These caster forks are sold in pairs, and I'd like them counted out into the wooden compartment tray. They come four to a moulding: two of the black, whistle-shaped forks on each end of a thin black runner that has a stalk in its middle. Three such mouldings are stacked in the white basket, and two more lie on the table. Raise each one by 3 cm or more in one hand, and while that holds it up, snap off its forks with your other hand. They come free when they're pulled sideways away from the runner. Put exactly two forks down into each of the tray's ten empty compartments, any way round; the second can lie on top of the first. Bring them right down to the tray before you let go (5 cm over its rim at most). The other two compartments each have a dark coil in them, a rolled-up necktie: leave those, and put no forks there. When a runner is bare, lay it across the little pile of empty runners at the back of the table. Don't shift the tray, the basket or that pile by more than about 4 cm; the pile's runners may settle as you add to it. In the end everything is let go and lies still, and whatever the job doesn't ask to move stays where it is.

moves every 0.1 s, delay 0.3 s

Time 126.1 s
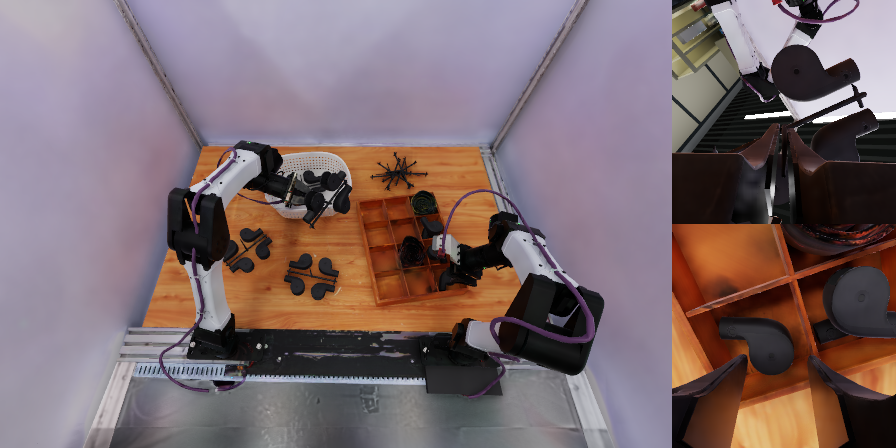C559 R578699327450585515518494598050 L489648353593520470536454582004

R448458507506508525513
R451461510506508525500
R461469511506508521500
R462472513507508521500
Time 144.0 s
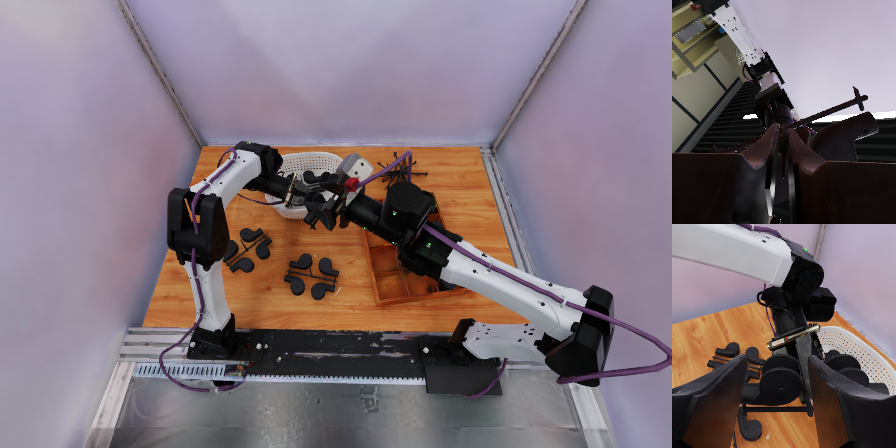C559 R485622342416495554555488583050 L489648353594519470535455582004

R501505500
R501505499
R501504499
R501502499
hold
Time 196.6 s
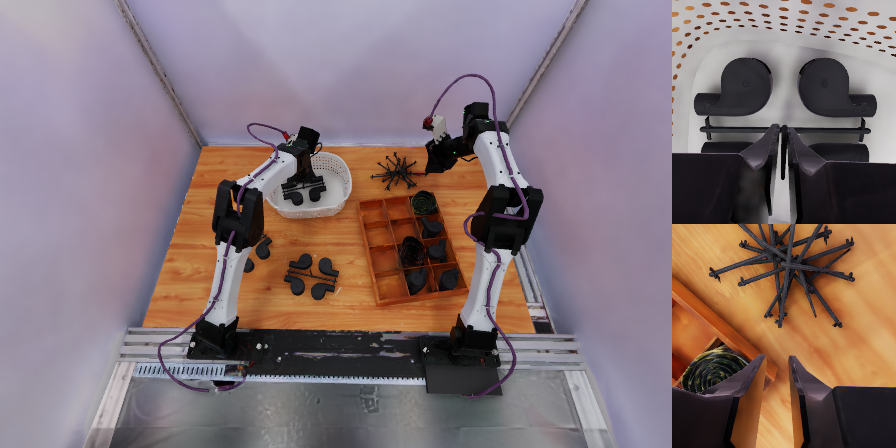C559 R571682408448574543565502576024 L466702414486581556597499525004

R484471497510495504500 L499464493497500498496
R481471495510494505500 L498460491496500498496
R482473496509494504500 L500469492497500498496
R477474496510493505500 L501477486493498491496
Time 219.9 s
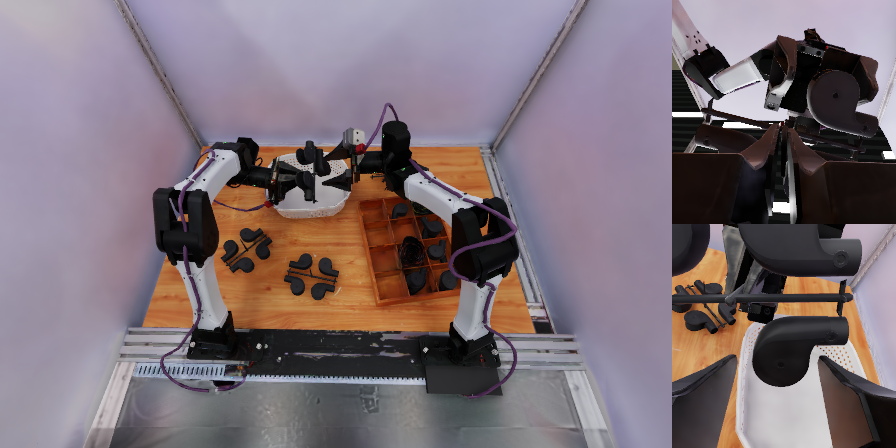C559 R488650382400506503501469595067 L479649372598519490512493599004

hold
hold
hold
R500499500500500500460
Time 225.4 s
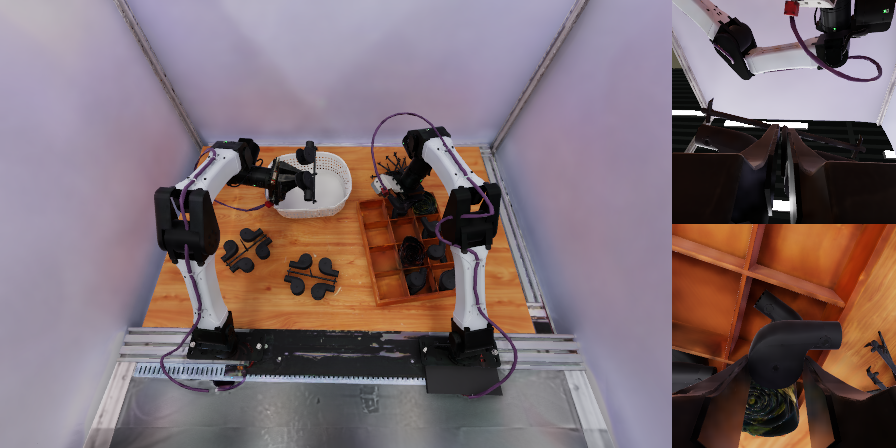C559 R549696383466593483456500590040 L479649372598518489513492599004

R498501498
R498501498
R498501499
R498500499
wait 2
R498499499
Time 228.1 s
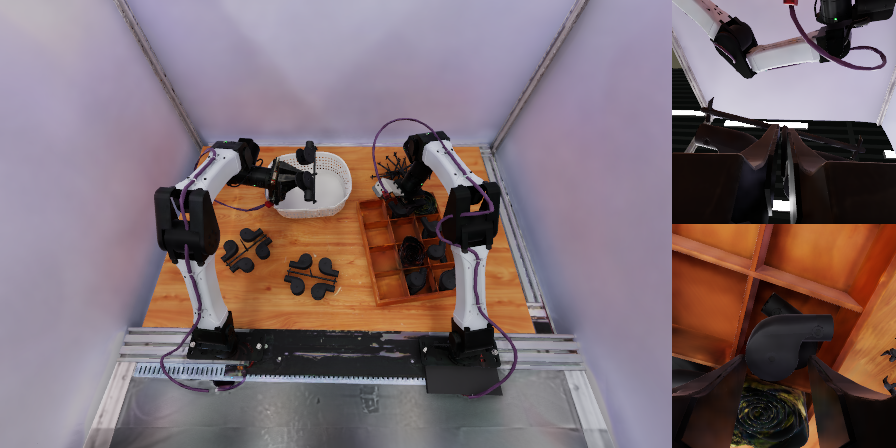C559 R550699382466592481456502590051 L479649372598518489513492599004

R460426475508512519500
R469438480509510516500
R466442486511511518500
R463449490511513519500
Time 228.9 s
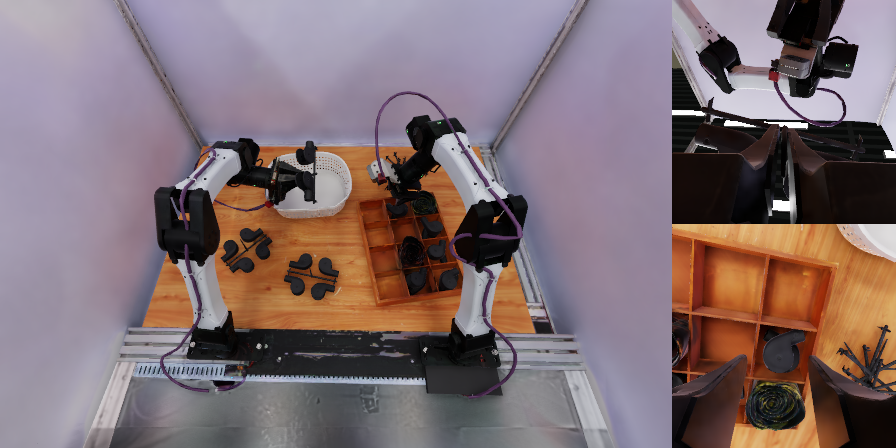C559 R536674374445583495471486595051 L479649372598518489513492599004

R445428490511509532500
R445431488508506533500
R446432487506502533500
R448431487505500533500
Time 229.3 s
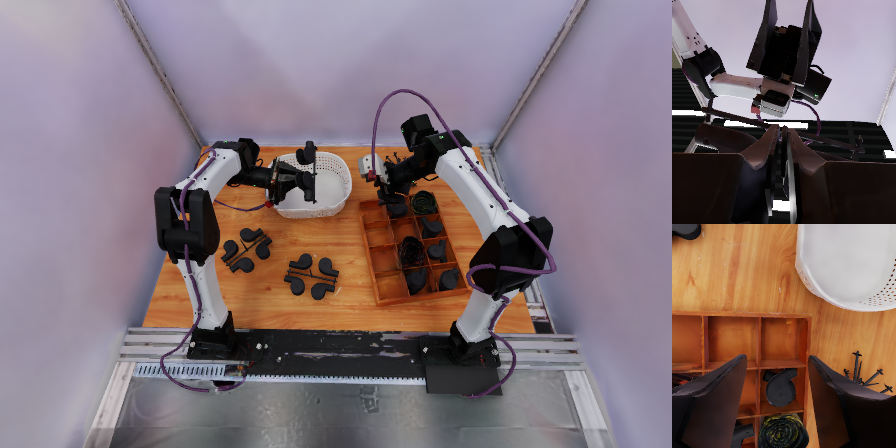C559 R522660368429570509485472595051 L479649372598518489513492599004

R449429486504497533500
R450428484504495533500
R447429483504493533500
R445430482504493533500
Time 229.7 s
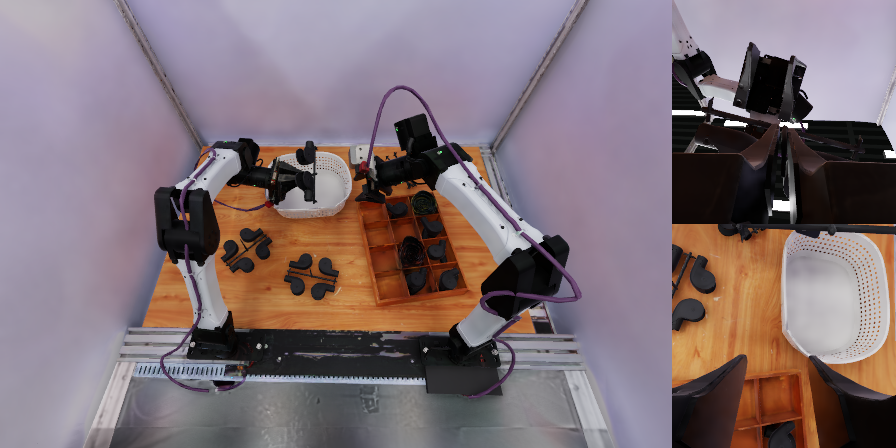C559 R506647363414549512496468595051 L479649372598518489513492599004

R455443487505494527500
R468454493505497520500
R480464499506499515500
R486474502505501511500
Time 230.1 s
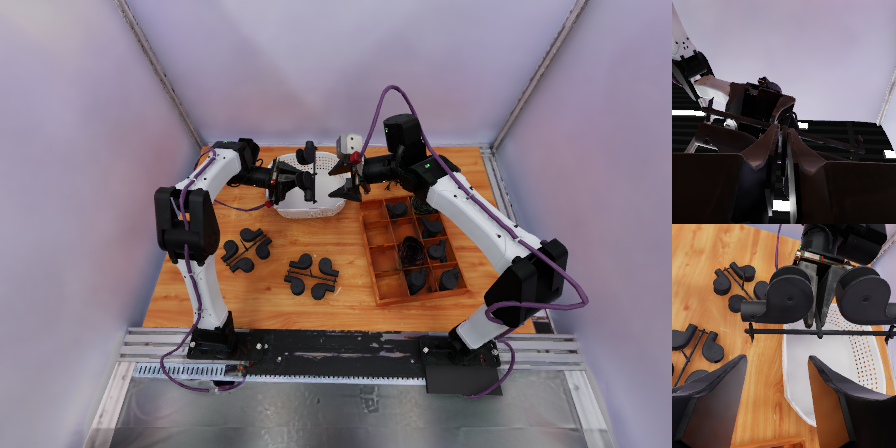C559 R490636358403525506498470595051 L479649372598518489513492599004

R488482503504501508500
R488488502503501506500
R488491504503501506500
R488492505502502505500
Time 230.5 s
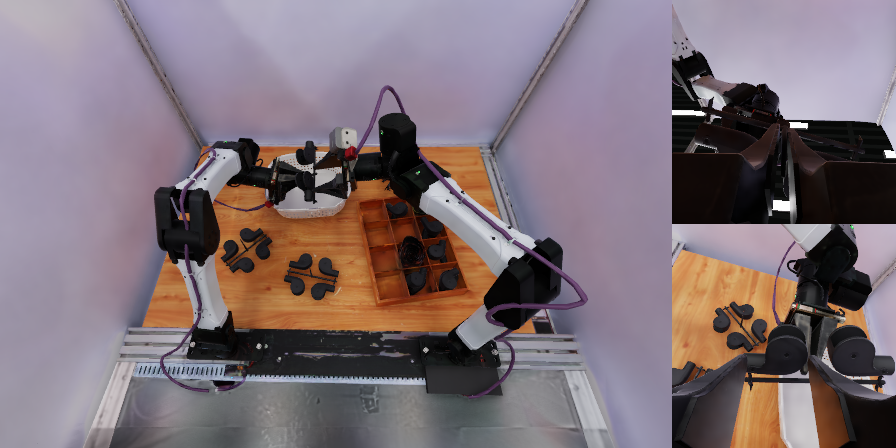C559 R483629357401513504499467594051 L479649372598518489513492599004

R491493506502502505500
R494492505502503504500
R497491506503503504500
R498491505503503503500
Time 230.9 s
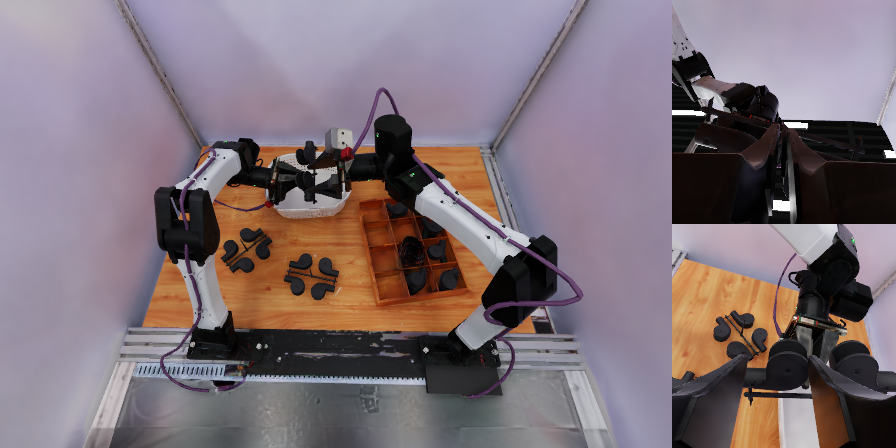C559 R480628356401510502498467594051 L479649372598518489513492599004

R498492505503503503500
R498493505502503503500
R498494505502503502500
R499495503502502502500
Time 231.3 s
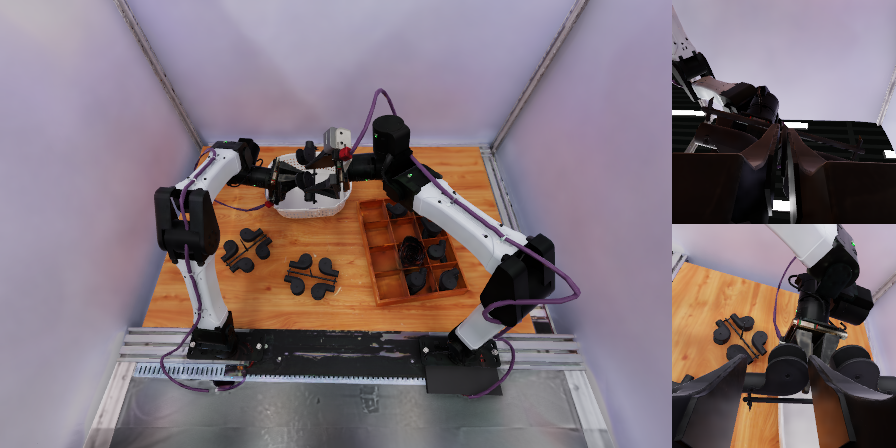C559 R480628357400509502499467594051 L479649372598518489513492599004

R500497503
R500498502
hold
hold
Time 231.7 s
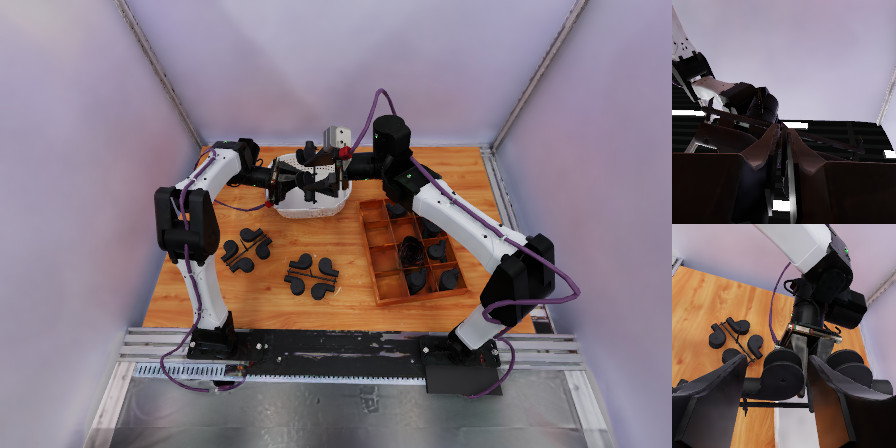C559 R479626357400507503500465594051 L479649372598518489513492599004

hold
hold
R499507502499500499500
R498512504
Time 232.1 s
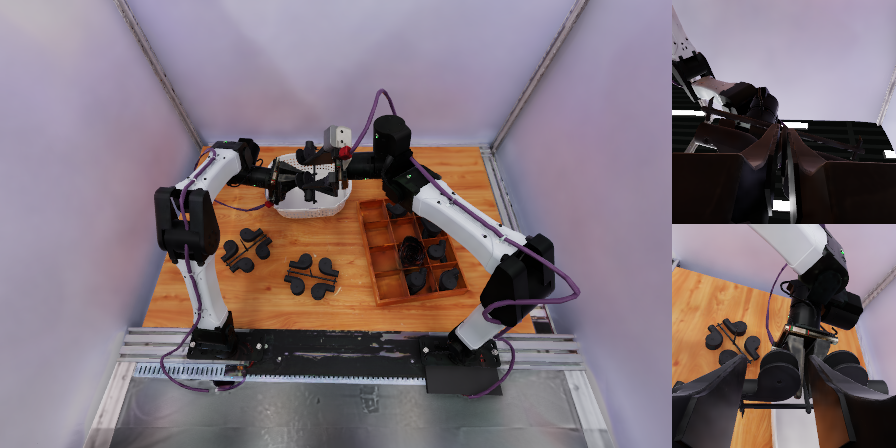C559 R479626358400506504501465593051 L479649372598518489513492599004

R497516506498500498500
R496518507
R496516507
R497513506
R498510505
R498510505501500499500
R498510505
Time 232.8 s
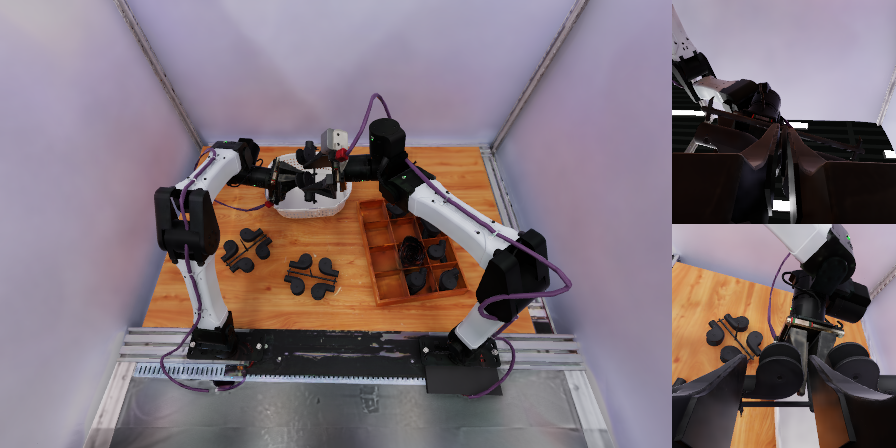C559 R478631359400508504501467594051 L479649372598518489513492599004

R498508504
R499506503
R499504502
R499503501
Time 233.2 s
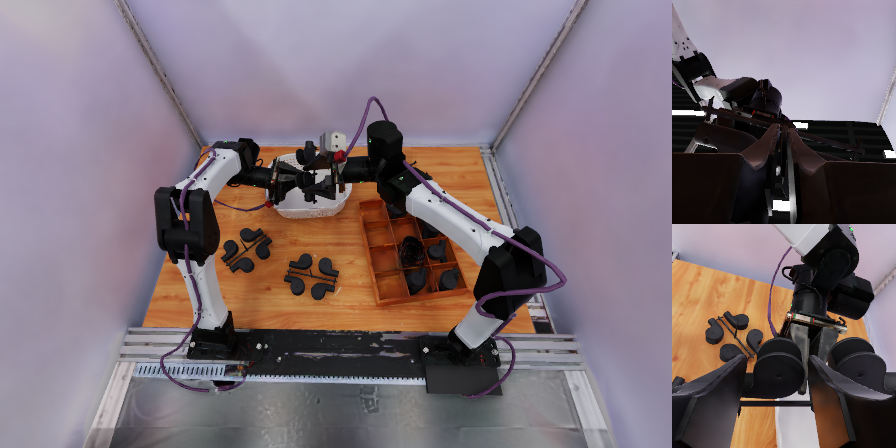C559 R477633360400509504501468595051 L479649372598518489513492599004

R500503501
R500503501
R499503501
hold
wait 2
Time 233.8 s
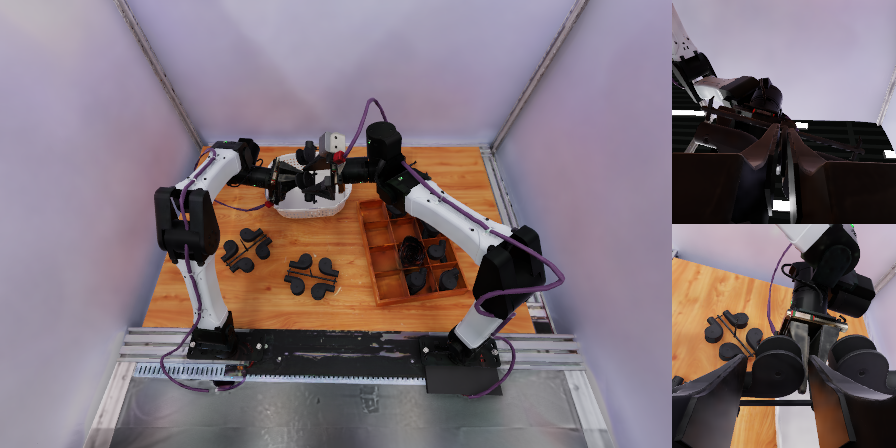C559 R477634361400509504501467595051 L479649372598518489513492599004

hold
hold
R500499500499500500460
R500499500499500500460
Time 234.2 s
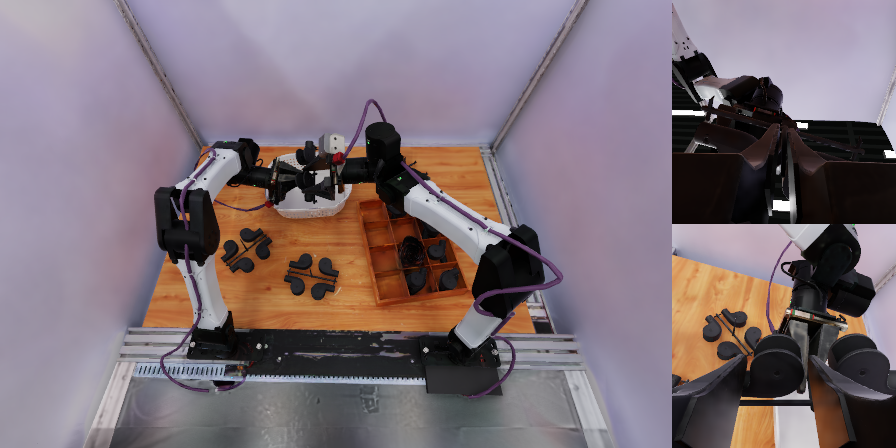C559 R477635361401509504501467594051 L479649372598518489513492599004

R500499500499500500460
R500499500499500500460
R500499500499500500460
hold
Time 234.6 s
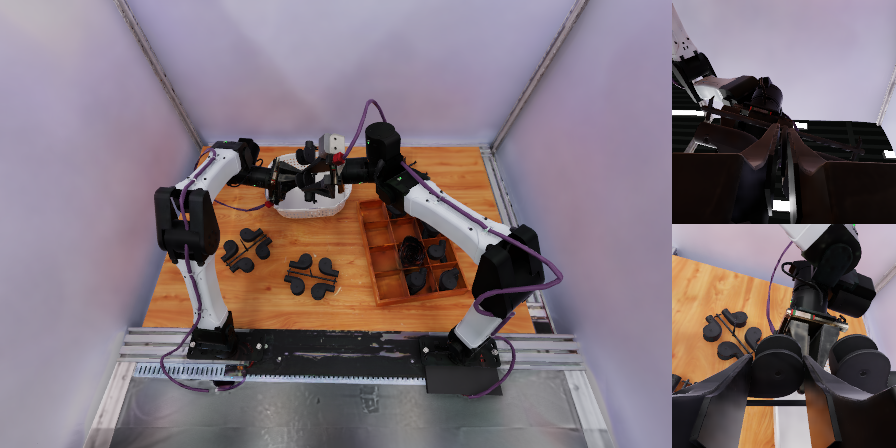C559 R477635361400509504500467594041 L479649372598518489513493599004

hold
R495488490
R489478480
R481464467
R475450453
R478450454501497502490
R482454454502493504490 L502501499
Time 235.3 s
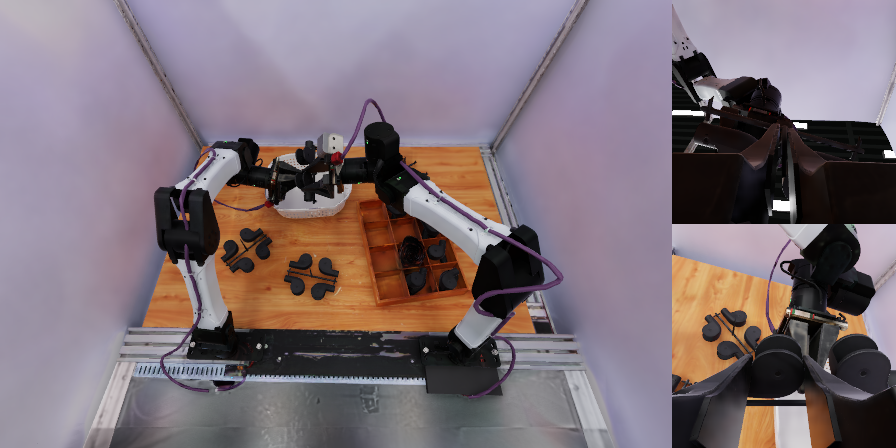C559 R476635361401511506502467595041 L478649372598518489513492599004

R486459455503489506490 L502503500498500503496
R488460455503487507490 L502504500498500503496
R488460455503486508490 L502504500497500503496
R488460455503486508490 L502505500497500503496
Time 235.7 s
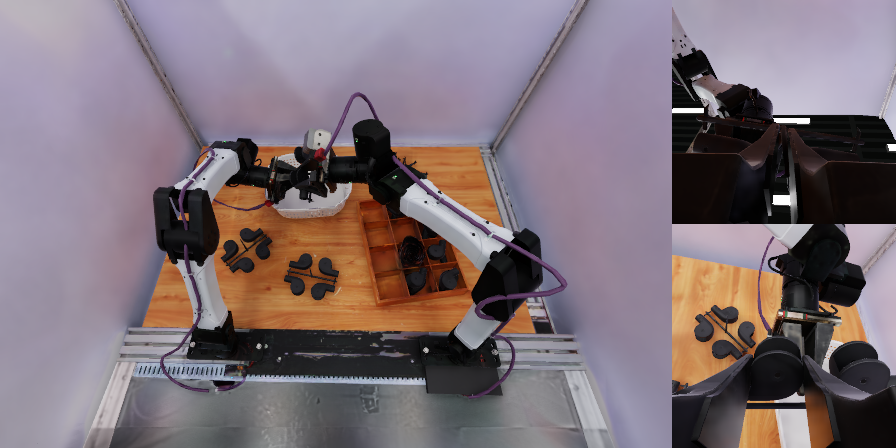C559 R474632361403517516510469594040 L478647372598516489512490599004

R488460455503486508490 L502504500497500503496
R488460455503486508490 L502504500497500503496
R483452447503486508490 L502504500497500503496
R483452447503486508490 L502504501497500503496
R484452448503486508490 L502504501497500503496
R485453448503484509490 L502504501497500503496
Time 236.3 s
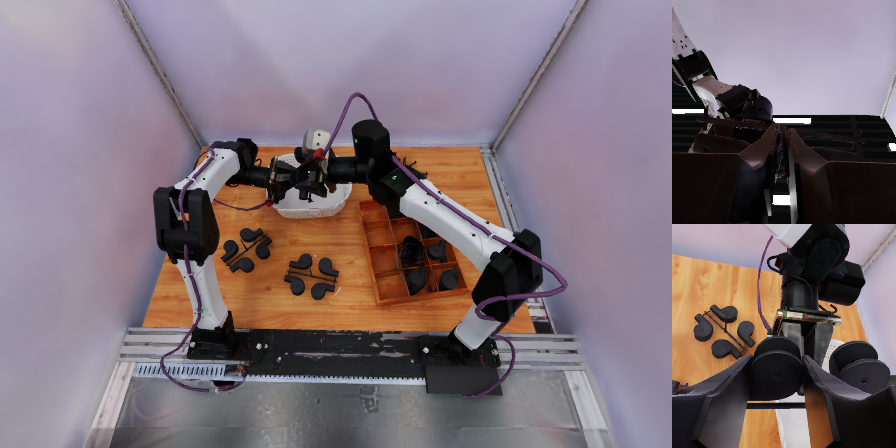C559 R474632361403517517511469594040 L478647372598516489512489599005

R486450447503486508490 L502504501497500503496
R499458472503494506490 L502503501
R506463486503498505490 L501502501
R509470490503499504490
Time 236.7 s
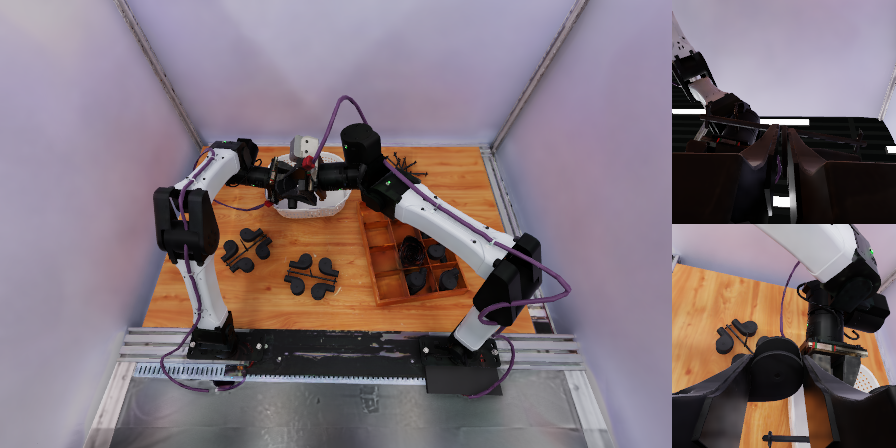C559 R466628350401515507502469595039 L478648372598517489512491599004

R509475490502499504490
R508476490502499504490
R508475490502499504490
R508476491502499504490
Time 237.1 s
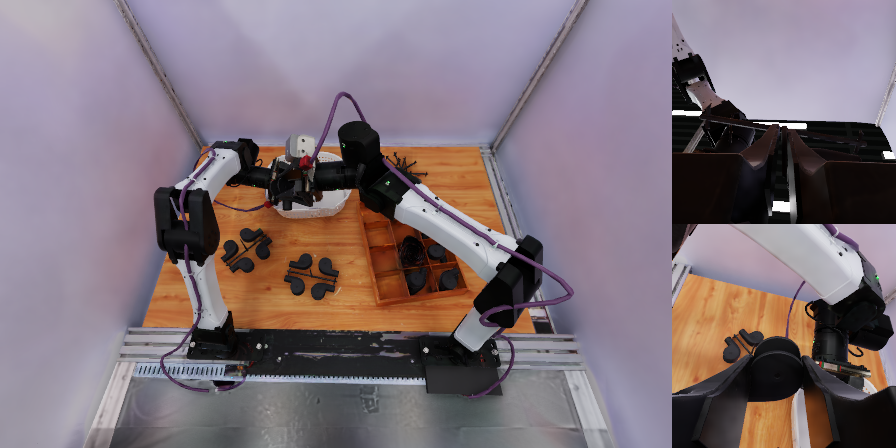C559 R465624348401513505500468595039 L479649372598519489513493599004

R505482493502499503490
R502491497
hold
R498507502
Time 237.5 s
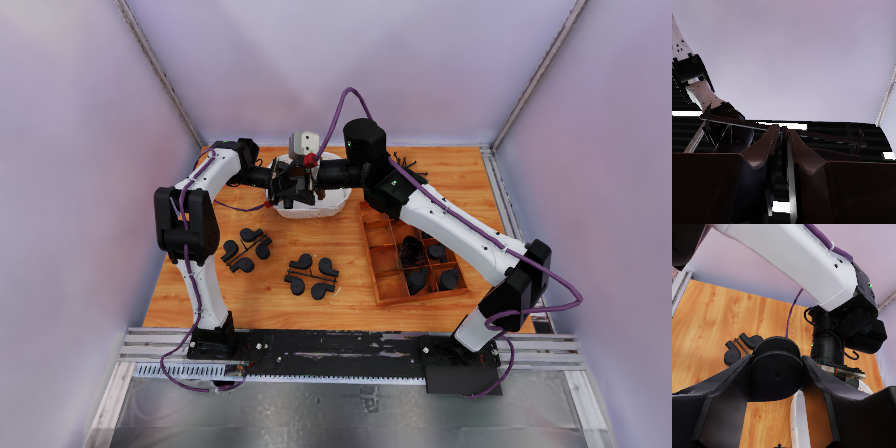C559 R467619346401510505501467594039 L479648372598519489513493599004

R498508503
R498508502
R498508502
R498508502
R498507503
R498507503
R498507502
R498507502
R499505502
R500504501
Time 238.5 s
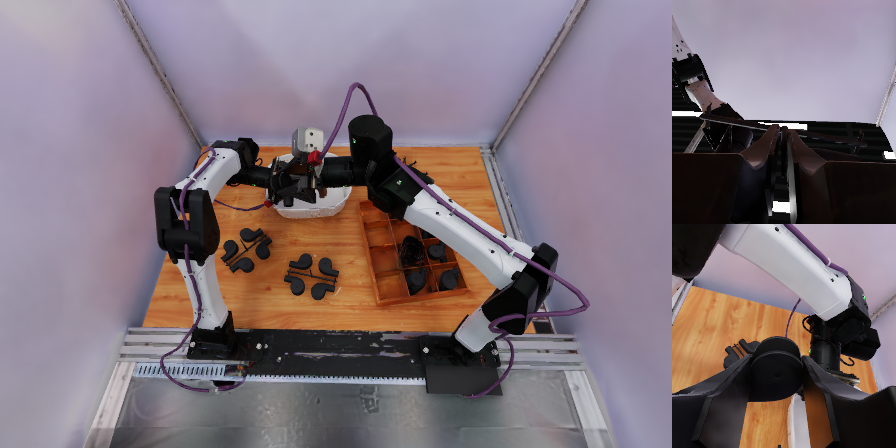C559 R468616345400508504501466594039 L479649372598519489513493599004

R500503501
hold
hold
R513496498
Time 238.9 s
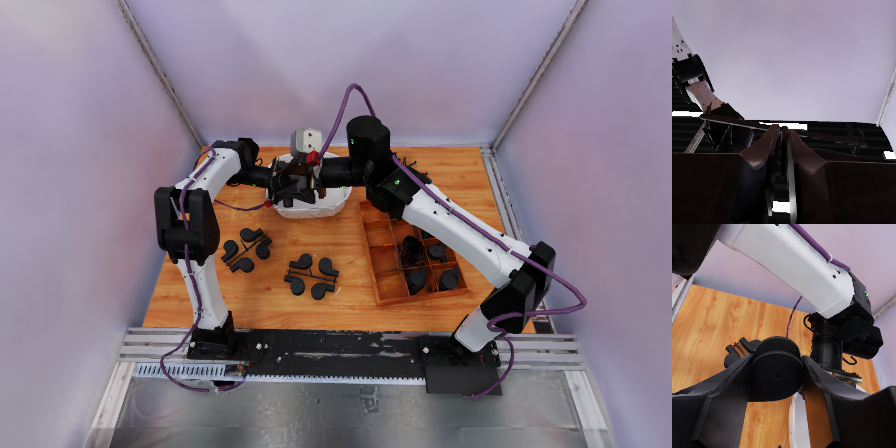C559 R467617345400509504500466594039 L479649372598519489513492599004

R527490496
R531487493
R542488494501500497490
R547490494503498496490
R550500494503497493490
R540504494503496493490
R536514494502495491490
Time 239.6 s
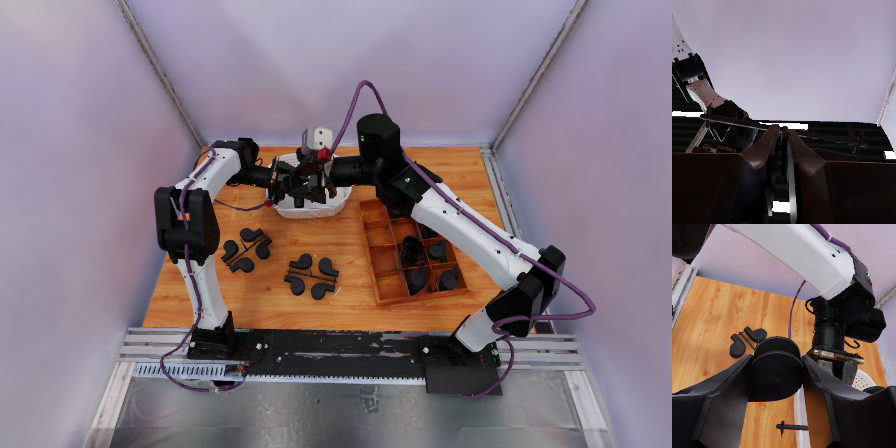C559 R474618346401513504500470595039 L479649372598519489513492599004

R535520494502494490490
R539523497502494489490
R534517497503495491490
R532518496503494491490
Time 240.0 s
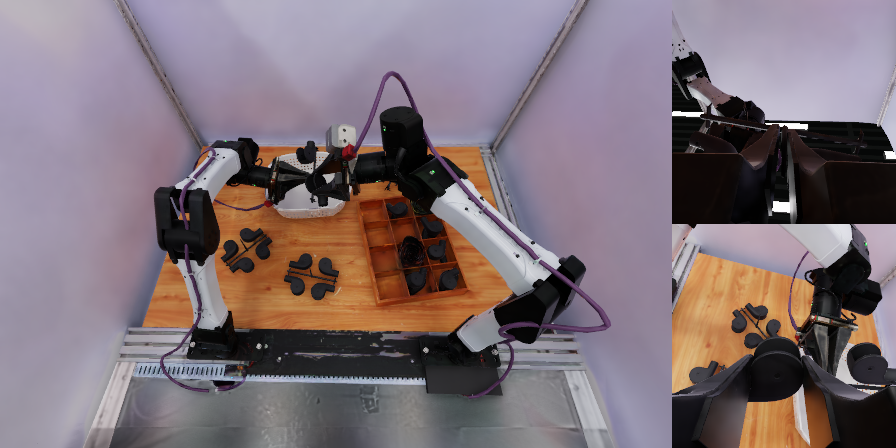C559 R486622347402520504497470595039 L479649372598519489513492599004

R530519496503493490490
R533522499503493489490
R527518501503494491490
R527524501502494491490
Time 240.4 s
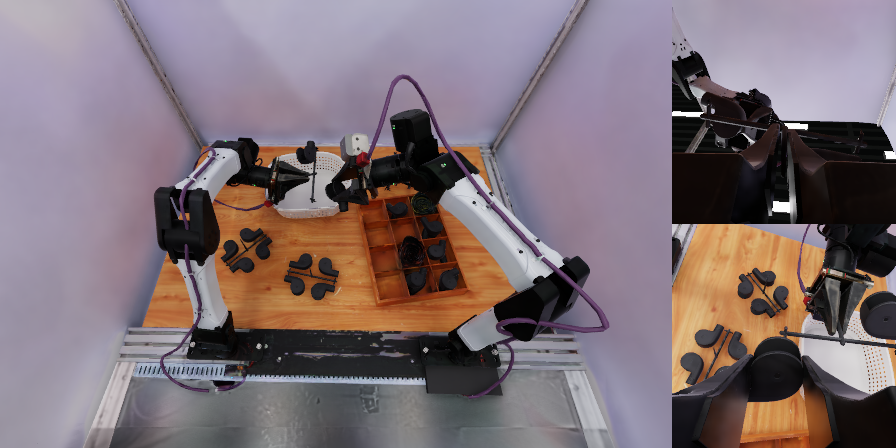C559 R496630349405532502492472596039 L479649372598519489513492599004

R527526500501493490490
R530527503501493489490
R525521502501494491490
R526523502501494490490
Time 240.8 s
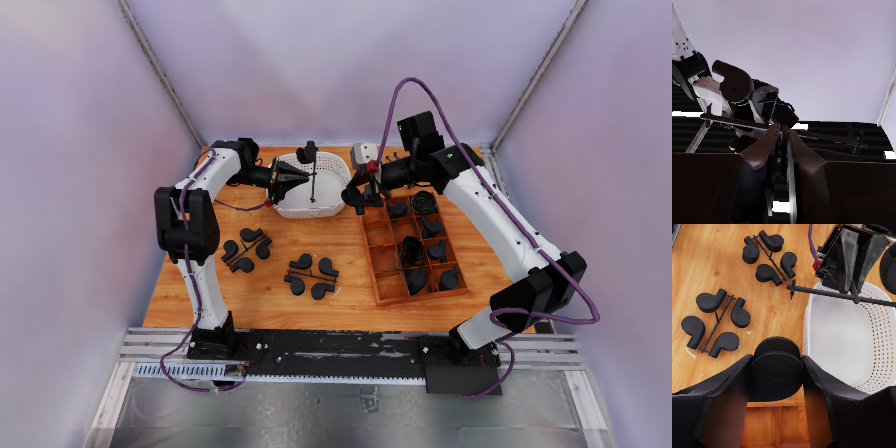C559 R504638351409542499487472595039 L479649372598519489513492599004

R528525501502495489490
R532528505502495488490
R528524505502496490490
R528526505501495489490
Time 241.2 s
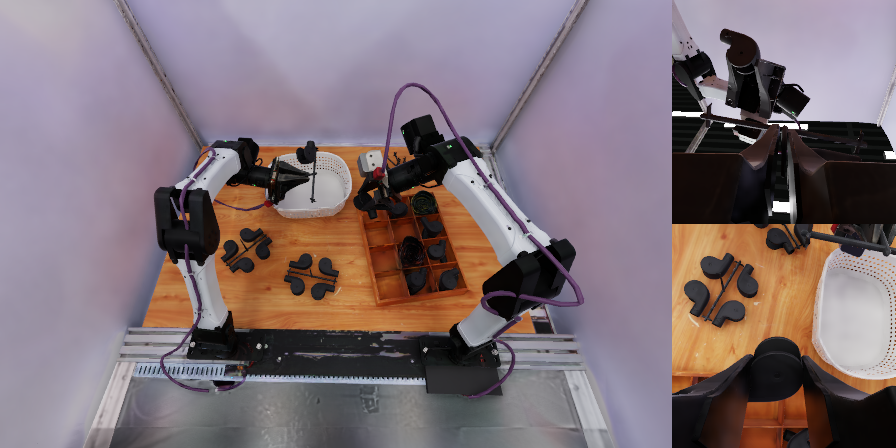C559 R512647353414551495480475595039 L479649372598519489513492599004

R528527504501495488490
R531530505501495487490
R527524505501496489490
R528526504501496489490
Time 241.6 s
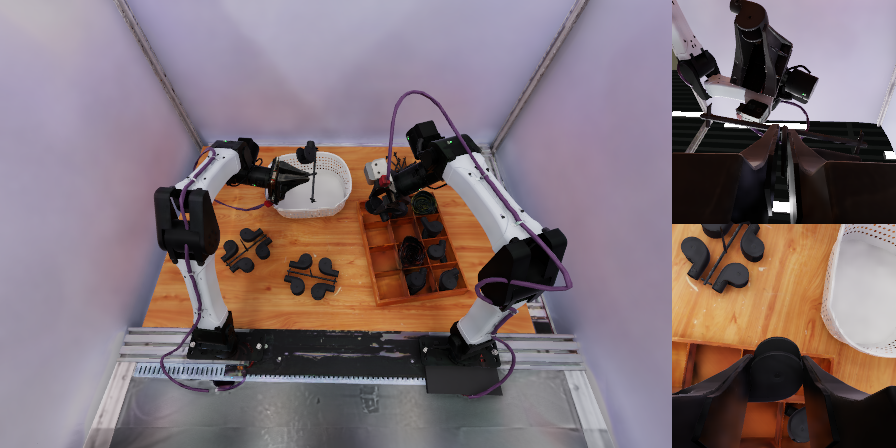C559 R519656355420560493475478594039 L479649372598519489513492599004

R528529504500496489490
R531535504499496487490
R527532501498496489490
R528535500497496489490
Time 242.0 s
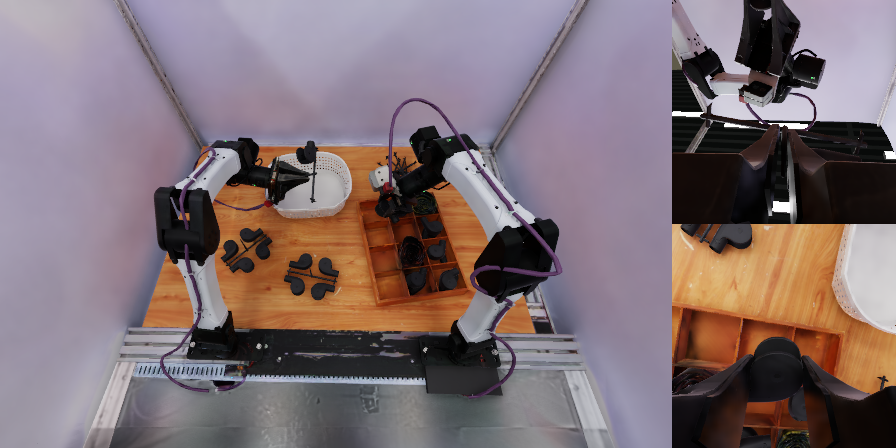C559 R527665358427568492470479593039 L479649372598519489513492599004

R528536500498496489490
R529538501498496488490
R525534502498497490490
R520530503500497492490
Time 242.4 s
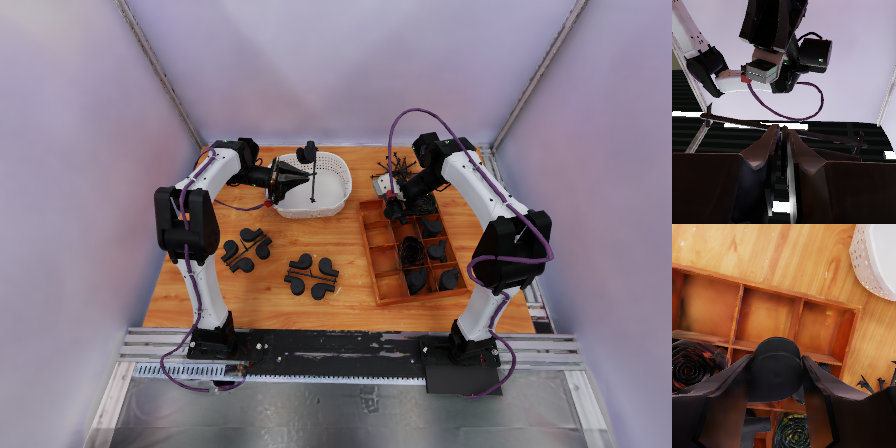C559 R534674361435576490466483592039 L479649372598519489513492599004

R515526502500497495490
R512524501500497496490
R510522501500498497490
R509519500500498497490
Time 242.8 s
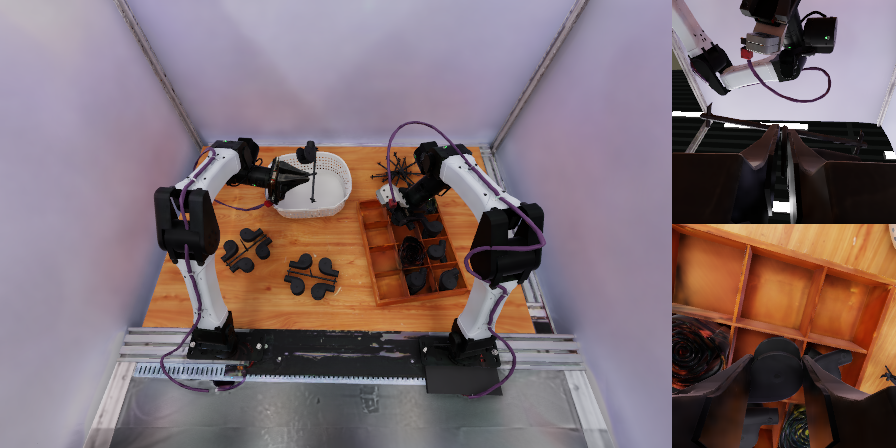C559 R540684362443581488463488592039 L479649372598519489513492599004

R508515499
R507512499
R507512499
R507513498498499498490
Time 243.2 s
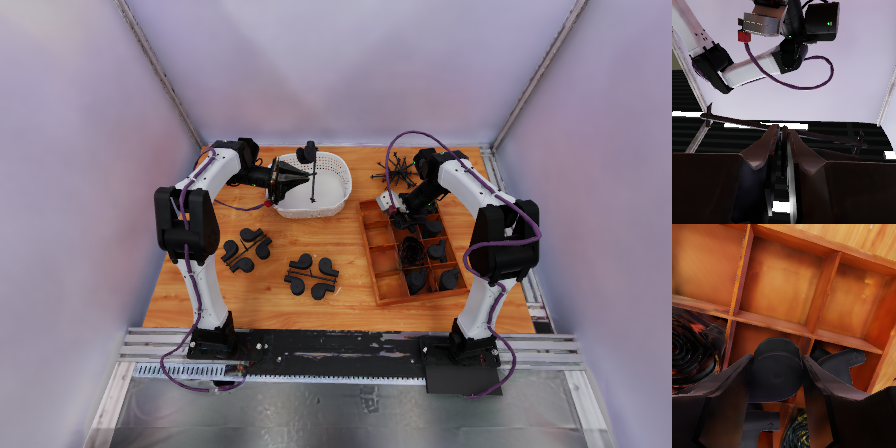C559 R542690362445583487461488591039 L479649372598519489513492599004

R507513498
R506510497
R505507495
R505504495
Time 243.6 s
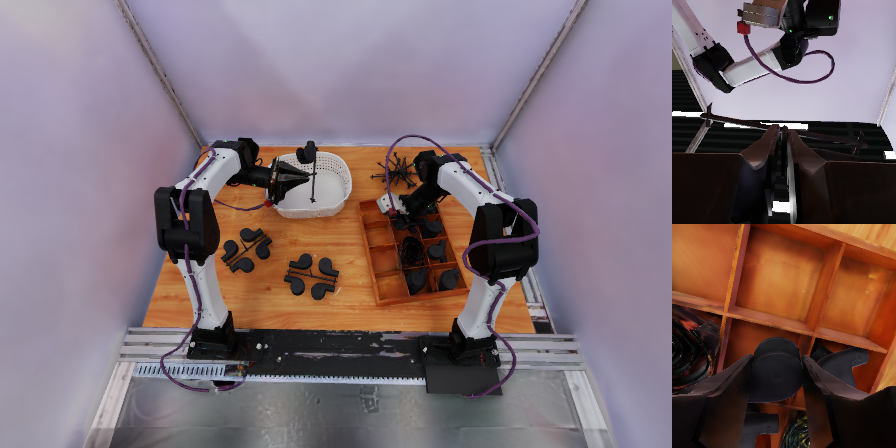C559 R543693363446584488461488591039 L479649372598519489513492599004

R505503495
R505502495
R504502495
R504502495
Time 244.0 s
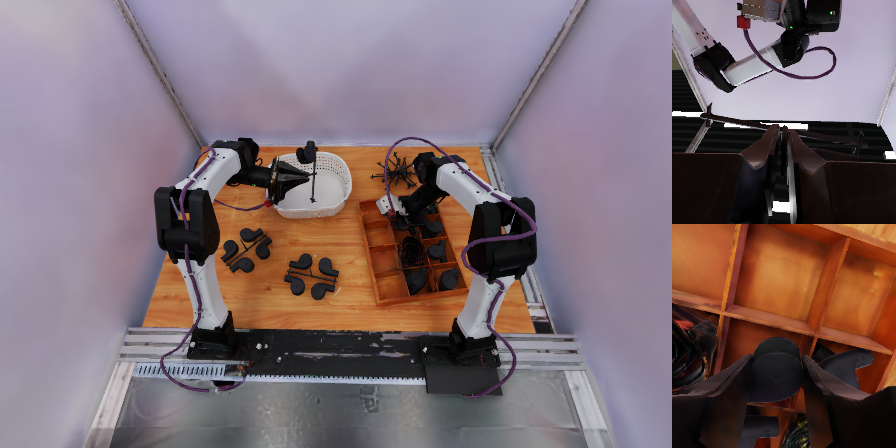C559 R543695363447584488461489591039 L479649372598519489513492599004

R502502495
R501501496
R500501496
R500500497
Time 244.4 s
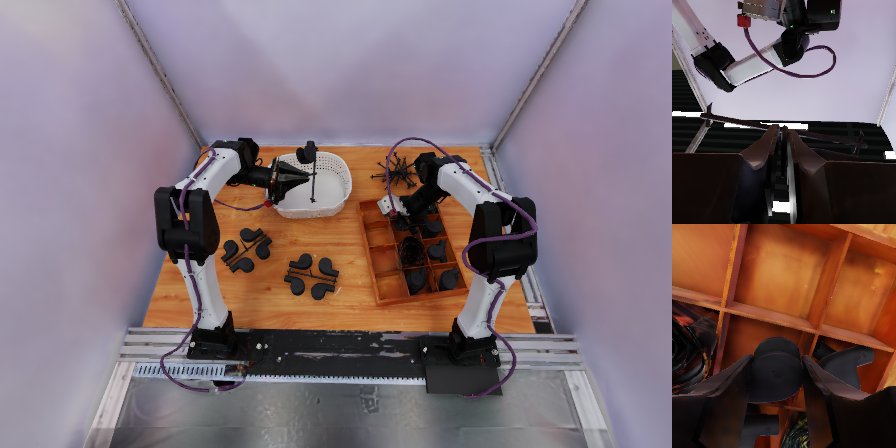C559 R544695363447584488460488591039 L479649372598519489513492599004

R500500497
hold
hold
hold
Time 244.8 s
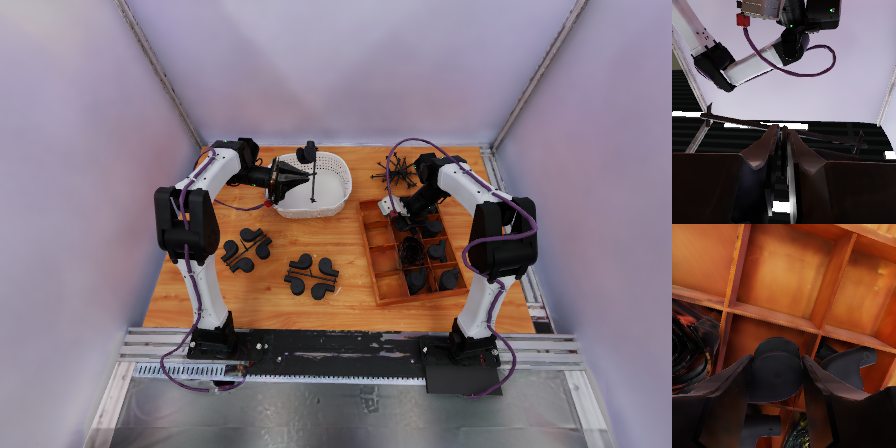C559 R544695363447584487460489591039 L479649372598519489513492599004

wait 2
R501513502
R502525504
R502524505501500500514
R501516508503500500511
R500503510505500501510
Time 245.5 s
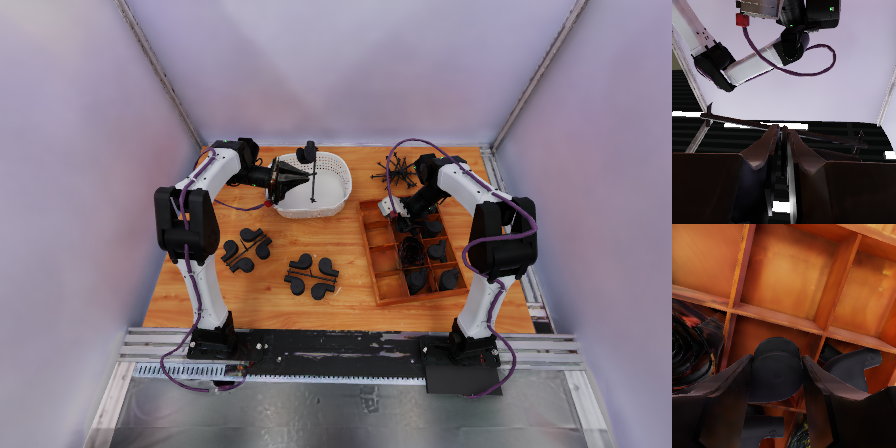C559 R544696362448584485460491591039 L479649372598519489513492599004

R499498510505500501500
R500498509505500501500
R500498508504500501500
R499481507504500501500
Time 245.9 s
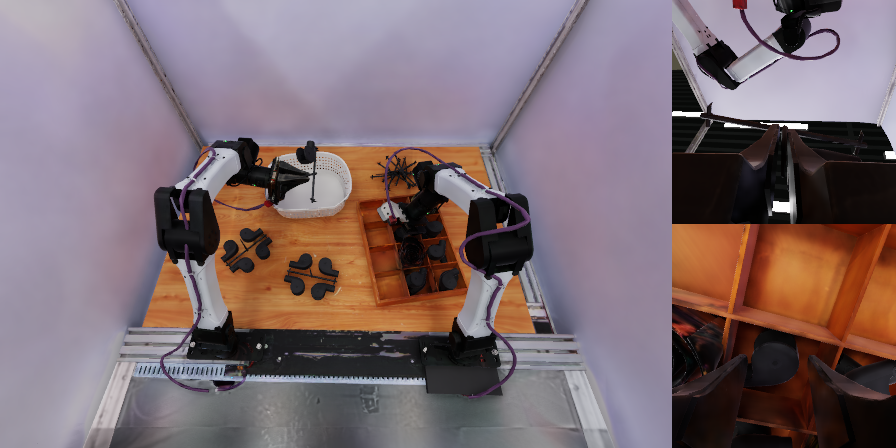C559 R545702361448584483460493591050 L479649372598519489513492599004

R498464505
R488444505502501506500
R478427505502502510500
R466420501501503516518
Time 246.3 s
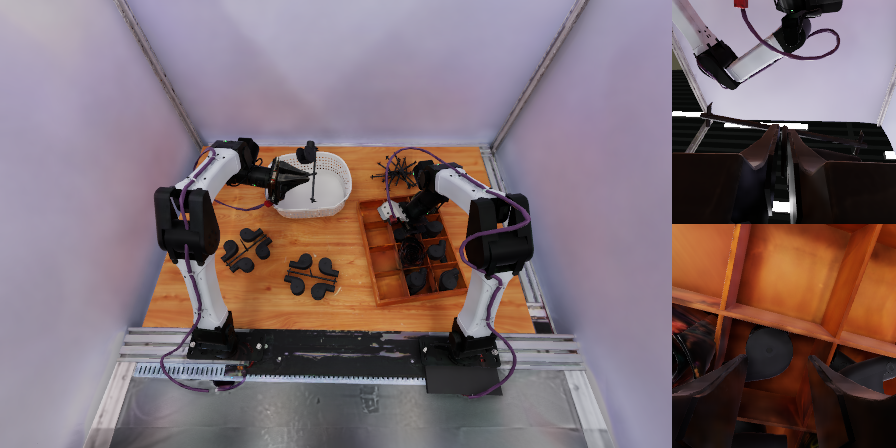C559 R545702362448584485460491591050 L479649372598519489513492599004

R456417495499504520518
R463437491497504517513
R458437490496504519500
R455436490495505521500
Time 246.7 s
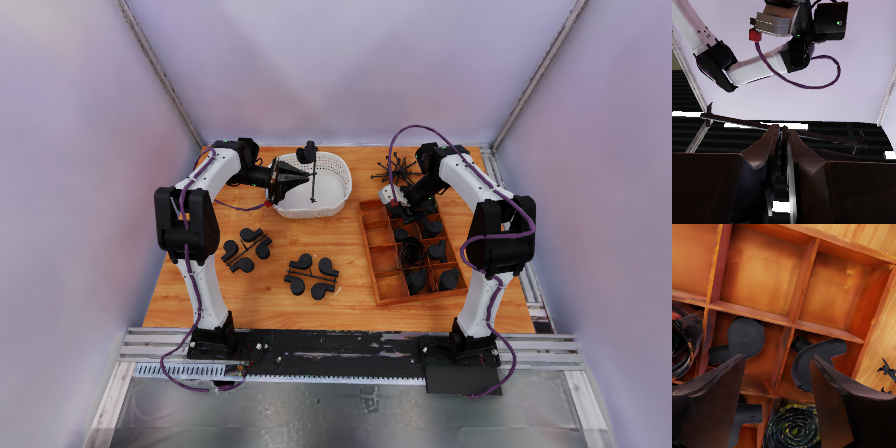C559 R542687368442581490462485591060 L479649372598519489513492599004

R448426495497506524500
R456439494498504520500
R455439493497504521500
R453435494497505523500
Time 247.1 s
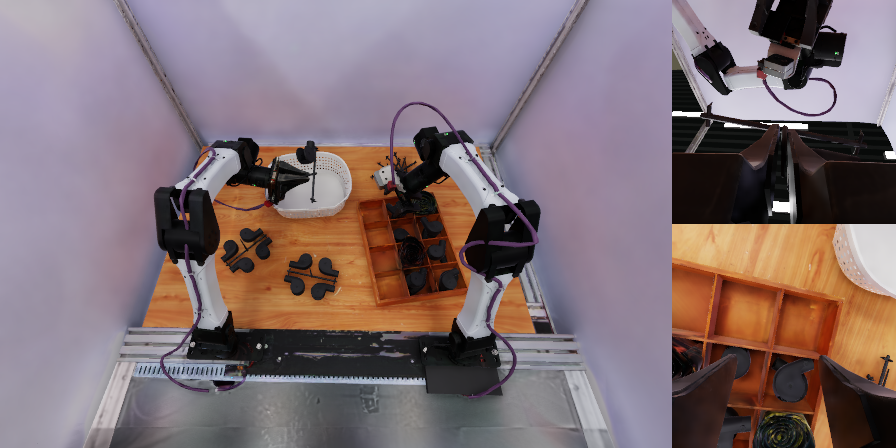C559 R532672369431572492468480593067 L479649372598519489513492599004

R446423498499506526500
R455433498501504522500
R454428499502503524500
R453424500502504525500
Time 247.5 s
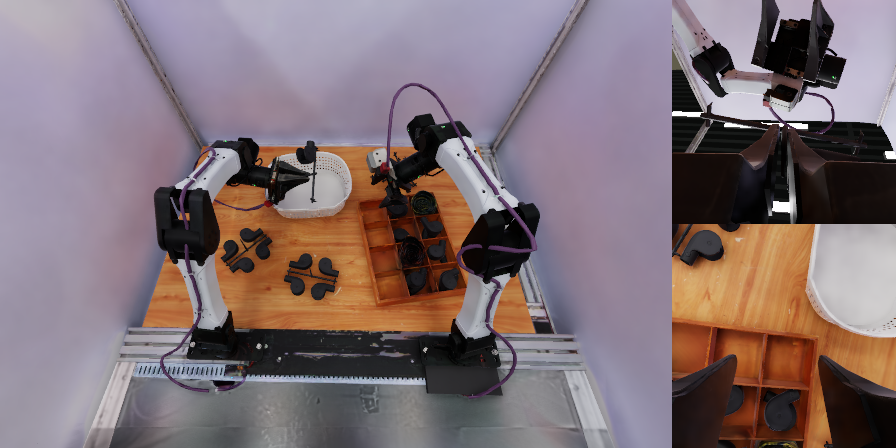C559 R521661369420560493477480595067 L479649372598519489513492599004

R461434500503503521500
R455427499504502523500
R452422498504502525500
R461434498504502521500
